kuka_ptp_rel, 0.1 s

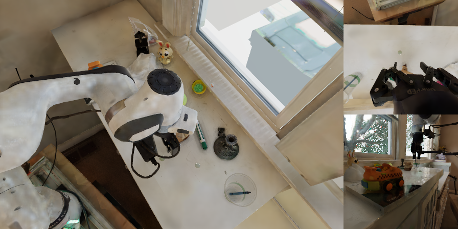R joints -8 -19 -14 -142 -4 123 -3, 396 -162 94, -1 3 -100, 27 96 3, 82. Camera 203 -356 811, 35 29 -89, 65 -76 1

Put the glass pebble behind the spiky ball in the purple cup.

PTP_REL {A1 -0.22, A2 0.03, A3 -0.22, A4 -0.78, A5 -0.07, A6 0.87, A7 -0.04}
GRIP(81.7)
